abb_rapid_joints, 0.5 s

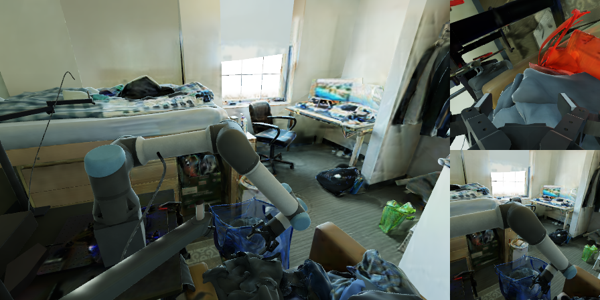R joints -198 -8 57 -79 -108 -72, -104 -521 661, -5 87 -48, -45 -45 -77, 85. Camera -711 -129 1434, 85 -35 -39, -38 -93 0
MoveAbsJ [-197.5,-7.8,56.6,-79.4,-107.8,-72.3], vmax, fine, tool0;
g_MoveTo 84.8;

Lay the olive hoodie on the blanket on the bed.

MoveAbsJ [-197.8,-10.9,56.5,-78.8,-108.8,-76.0], vmax, fine, tool0;
g_MoveTo 84.9;
